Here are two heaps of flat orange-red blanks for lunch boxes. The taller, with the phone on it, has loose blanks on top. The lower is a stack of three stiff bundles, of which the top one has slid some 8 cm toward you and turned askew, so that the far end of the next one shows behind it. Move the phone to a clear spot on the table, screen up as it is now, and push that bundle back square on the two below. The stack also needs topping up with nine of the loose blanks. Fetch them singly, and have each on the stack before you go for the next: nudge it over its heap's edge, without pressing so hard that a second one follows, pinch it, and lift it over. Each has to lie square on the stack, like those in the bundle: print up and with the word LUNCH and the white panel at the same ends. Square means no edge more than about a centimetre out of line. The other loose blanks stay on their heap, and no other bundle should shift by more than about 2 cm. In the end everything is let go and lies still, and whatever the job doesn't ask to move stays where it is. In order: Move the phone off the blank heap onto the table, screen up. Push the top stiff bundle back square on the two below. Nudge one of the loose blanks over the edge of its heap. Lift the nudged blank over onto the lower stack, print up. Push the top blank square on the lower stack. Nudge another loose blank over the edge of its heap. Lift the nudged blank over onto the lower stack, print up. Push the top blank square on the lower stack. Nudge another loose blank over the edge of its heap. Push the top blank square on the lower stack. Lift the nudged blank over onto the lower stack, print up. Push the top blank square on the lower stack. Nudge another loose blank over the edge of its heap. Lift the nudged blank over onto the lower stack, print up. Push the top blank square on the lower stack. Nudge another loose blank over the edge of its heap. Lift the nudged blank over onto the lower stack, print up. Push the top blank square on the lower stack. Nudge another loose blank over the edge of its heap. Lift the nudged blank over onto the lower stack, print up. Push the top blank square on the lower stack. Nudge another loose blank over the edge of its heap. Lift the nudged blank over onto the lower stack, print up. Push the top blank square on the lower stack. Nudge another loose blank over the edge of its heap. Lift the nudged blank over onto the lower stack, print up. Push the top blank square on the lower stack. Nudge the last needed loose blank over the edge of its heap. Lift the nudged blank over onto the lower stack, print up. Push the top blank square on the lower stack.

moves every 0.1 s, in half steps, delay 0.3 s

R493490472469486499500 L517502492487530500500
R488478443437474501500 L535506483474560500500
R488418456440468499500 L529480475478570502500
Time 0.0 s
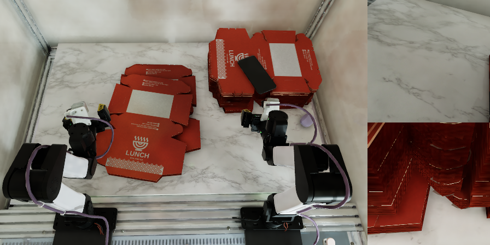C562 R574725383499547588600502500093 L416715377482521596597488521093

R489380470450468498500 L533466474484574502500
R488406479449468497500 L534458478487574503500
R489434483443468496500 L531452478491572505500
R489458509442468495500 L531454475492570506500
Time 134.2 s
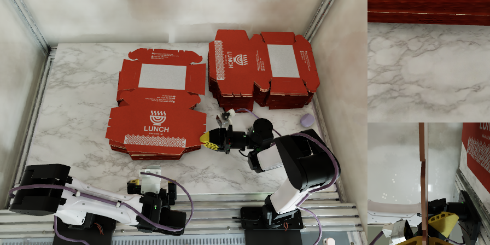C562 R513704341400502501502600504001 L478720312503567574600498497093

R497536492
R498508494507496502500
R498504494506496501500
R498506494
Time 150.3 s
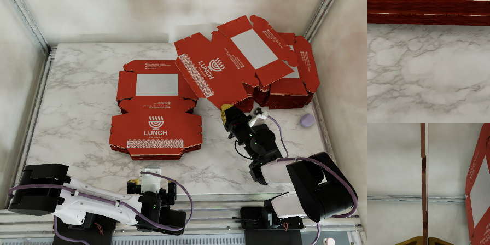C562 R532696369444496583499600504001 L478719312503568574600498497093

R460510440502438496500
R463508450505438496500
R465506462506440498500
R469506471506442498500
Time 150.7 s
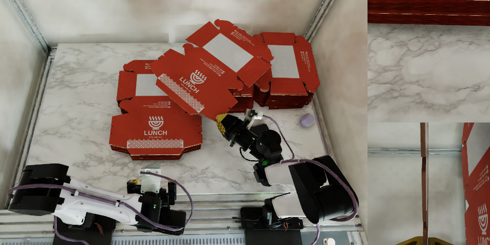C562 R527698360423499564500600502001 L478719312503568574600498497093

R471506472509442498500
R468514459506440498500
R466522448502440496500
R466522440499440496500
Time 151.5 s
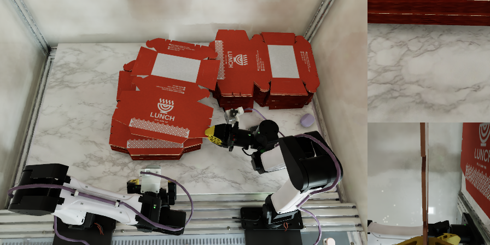C562 R517702347401500513500600503001 L478719312503568574600498497093

R494598487485490491500
R498582491484496492500
R499548493492498496500
R499516493
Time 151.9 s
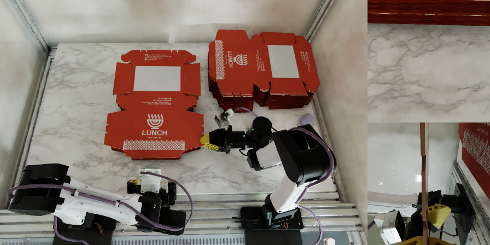C562 R514707341400502496502600506001 L478719312503568574600498497093

R501512494
R501516494
R501518494493498498500
R501518494493498498500
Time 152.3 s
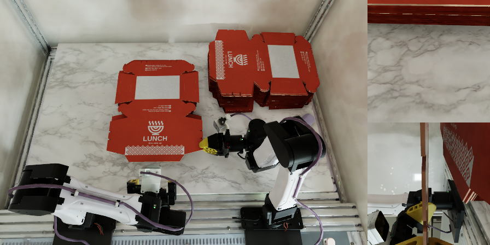C562 R514713341400504496504600503001 L478719312503568574600498497093

R501512494494498499500
R499508496
R500502497
hold
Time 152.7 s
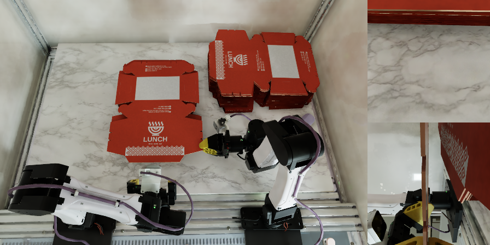C562 R514715341400504495504600502001 L478719312503568574600498497093

hold
hold
hold
hold
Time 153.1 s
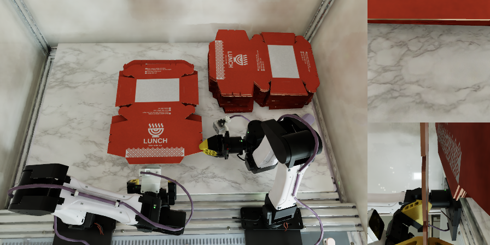C562 R514716340400504495504600501001 L478719312503568574600498497093

hold
R498512504500500497500
R498524507501502494500
R499534508499502493514
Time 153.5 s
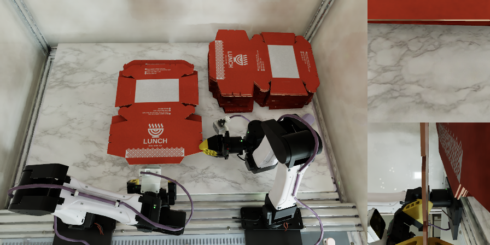C562 R514716340400504494504600501001 L478719312503568574600498497093

R499538508499502493509
R497542510498504491517
R499546511496504488510
R498532514499506488524
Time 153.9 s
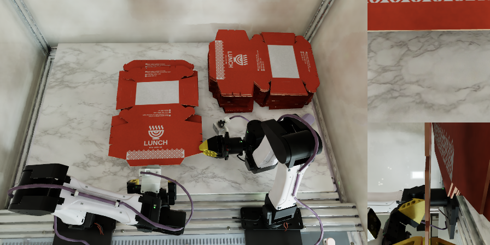C562 R514717340400505494505600501008 L478719312503568574600498497093

R498518517501506489518
R520510515501518489509
R541506513501528489500
R548506503500530490500
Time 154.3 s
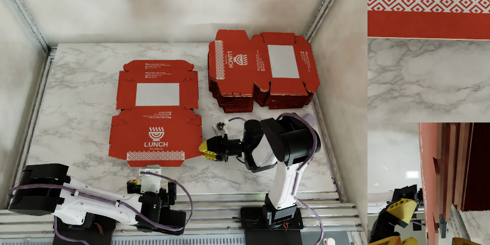C562 R514722339401509494509600500033 L478719312503568574600498497093

R547508498497528492500
R528506503499518496500
R516504508502512496500
R509500511503508498500
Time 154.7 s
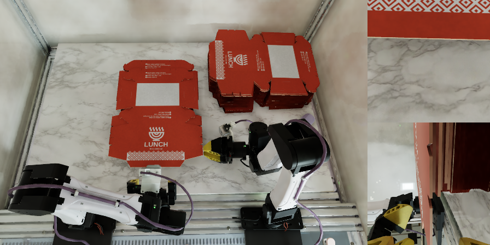C562 R519722339401512503512599500038 L478719312503568574600498497093

R507500512503508498500
R507500512503508498500
R507500512503508498500
R506500508503506498500
R504500505
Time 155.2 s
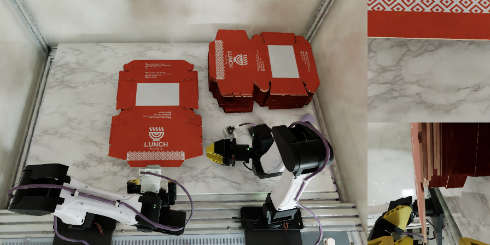C562 R520723338401513506513599498038 L478719312503568574600498497093

hold
hold
hold
hold
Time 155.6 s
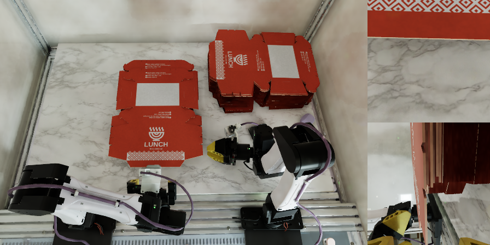C562 R521722340401513509513599500038 L478719312503568574600498497093

hold
hold
hold
hold
